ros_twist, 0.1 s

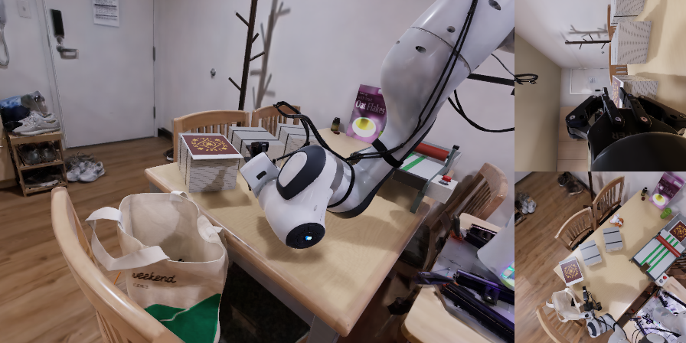R 617 305 164, 88 -47 2, 3 1 -100, 31. Camera 152 821 439, 58 -70 -42, -71 -68 15

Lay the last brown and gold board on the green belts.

twist: {linear: {x: 0.048, y: 0.046, z: -0.017}, angular: {x: -0.03, y: -0.01, z: 0.10}}
gripper: {position: 0.030}
